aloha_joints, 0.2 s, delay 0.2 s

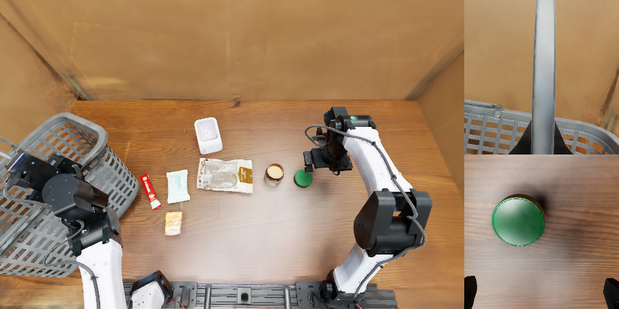R joints -1 111 95 -76 -1 -4, 368 -253 120, -1 0 -100, 2 -100 0, 92. L joints 26 57 46 18 -36 -5, 262 488 386, 47 88 9, 87 -47 14, 5. Camera 31 38 858, 47 1 -88, 0 -100 -1
[0.459, 0.993, 0.796, 0.314, -0.624, -0.079, 0.05, -0.013, 1.944, 1.656, -1.320, -0.012, -0.064, 0.90]

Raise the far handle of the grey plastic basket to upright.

[0.362, 1.090, 0.731, 0.613, -0.722, 0.023, 0.00, -0.013, 1.944, 1.656, -1.320, -0.012, -0.064, 0.90]
